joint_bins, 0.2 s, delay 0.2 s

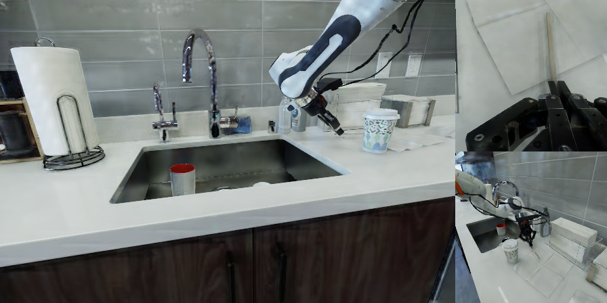R joints 6 45 -12 -78 -31 100 -51, 635 -185 31, -35 -61 -71, -86 51 -2, 7. Camera 123 531 231, 85 -43 -32, -46 -89 -4

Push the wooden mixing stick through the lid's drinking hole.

127 127 129 127 128 129 128 20
